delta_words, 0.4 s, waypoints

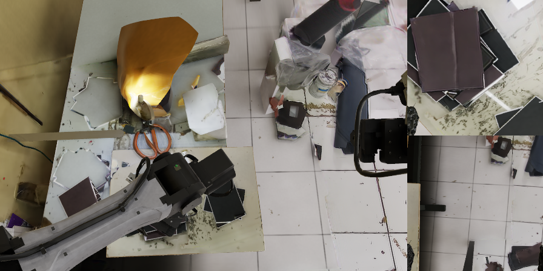R 309 494 211, -5 89 45, 100 2 5, 94. L -64 691 141, -14 98 14, 53 -4 84, 94. Camera 799, 0 92 40, 100 0 0

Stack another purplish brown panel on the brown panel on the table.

R right 0 L left 45 up 6 near 12 tipnear 1 ccw 5 open 1
